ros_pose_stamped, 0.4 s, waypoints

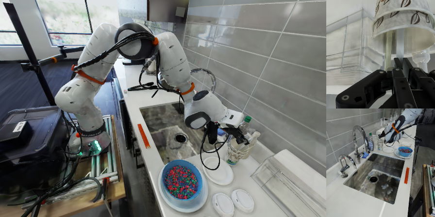R 685 -357 163, 66 -41 -63, 52 85 0, 10. Camera 123 -609 634, 33 75 -57, 93 -36 7
pose: {position: {x: 0.6846, y: -0.3568, z: 0.1629}, orientation: {x: 0.246, y: 0.868, z: -0.116, w: 0.415}}
gripper: {position: 0.0097}

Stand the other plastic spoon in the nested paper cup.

pose: {position: {x: 0.6843, y: -0.3563, z: 0.1653}, orientation: {x: 0.246, y: 0.870, z: -0.116, w: 0.411}}
gripper: {position: 0.0279}
